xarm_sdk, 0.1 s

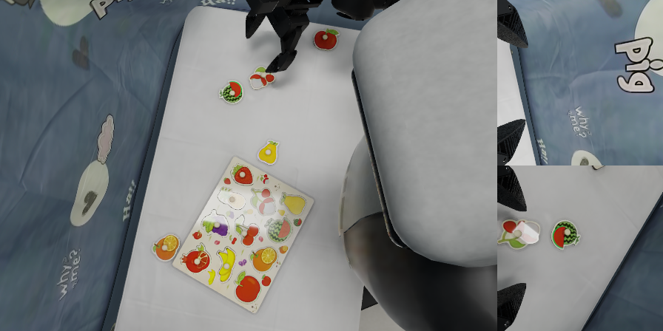R 276 -333 76, 40 30 -87, 60 -80 1, 92. L 381 339 251, 80 -21 -56, -25 -97 0, 92. Camera 220 79 887, 3 -18 -98, -98 -17 0
right.set_servo_cartesian([276.4, -333.0, 75.7, 179.5, -29.9, 37.3])
right.set_gripper_position(850)
left.set_servo_cartesian([381.1, 338.9, 251.4, -179.8, -56.0, -14.6])
left.set_gripper_position(850)

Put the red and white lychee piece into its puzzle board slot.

right.set_servo_cartesian([271.8, -331.8, 68.1, 179.9, -28.7, 38.2])
